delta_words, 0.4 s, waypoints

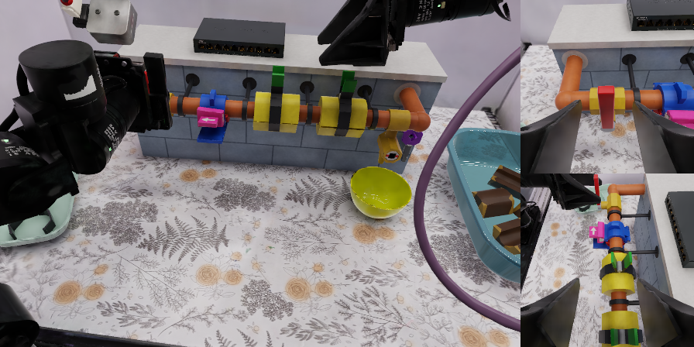R 98 196 462, -97 22 7, 8 2 100, 63. L -158 273 454, 7 3 100, 100 1 -7, 56. Camera 519, 3 69 72, 100 -4 0

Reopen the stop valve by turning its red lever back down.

R right 0 tipaway 0 open 1 L up 2 away 1 tipaway 0 close 4
